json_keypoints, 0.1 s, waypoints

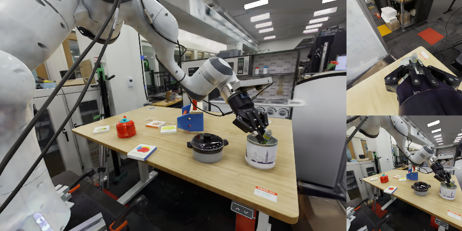R 496 -414 103, -46 -59 -66, -79 61 0, 20. Camera -24 -431 331, 79 55 -28, 55 -83 -8
{"arm": {"points": [550.9, -343.2, 182.4, 511.3, -426.7, 103.3, 479.8, -402.2, 103.3]}}

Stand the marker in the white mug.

{"arm": {"points": [551.6, -345.0, 184.1, 505.5, -420.5, 102.4, 489.6, -408.2, 102.5]}}
